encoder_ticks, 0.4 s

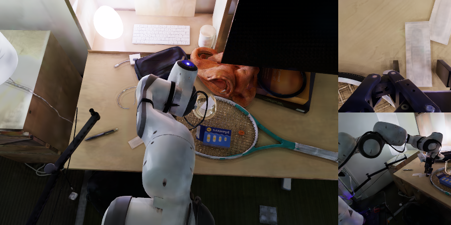R joints 14 66 3 -60 10 105 26, 630 240 11, -40 12 -91, 27 96 0, 57. Camera 337 71 967, 36 16 -92, 40 -92 0
2207,2797,2087,1365,2159,3242,2345,57

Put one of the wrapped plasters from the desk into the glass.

2208,2805,2087,1373,2157,3250,2339,56
